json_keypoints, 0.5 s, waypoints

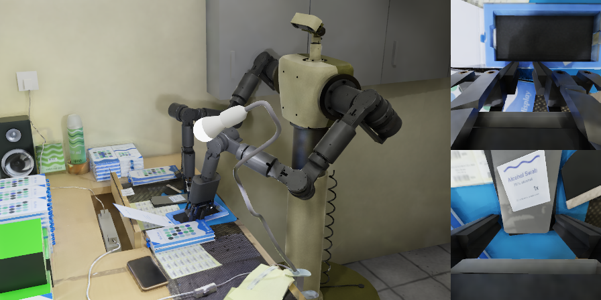R 472 -104 5, 1 0 -100, -12 -99 0, 78. L 506 114 26, 9 -37 -92, -98 -22 0, 22. Camera 944 1615 855, -32 -88 -34, -94 34 0
{"right": {"points": [470.5, -103.9, 125.1, 478.1, -55.3, 5.3, 466.4, -152.2, 5.0]}, "left": {"points": [495.4, 158.7, 136.9, 485.4, 109.5, 25.9, 526.0, 118.7, 26.0]}}

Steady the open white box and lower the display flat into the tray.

{"right": {"points": [471.1, -103.5, 120.6, 478.5, -54.9, 0.7, 467.5, -151.9, 0.5]}, "left": {"points": [495.4, 157.8, 137.2, 484.4, 109.2, 25.9, 527.0, 119.1, 26.0]}}
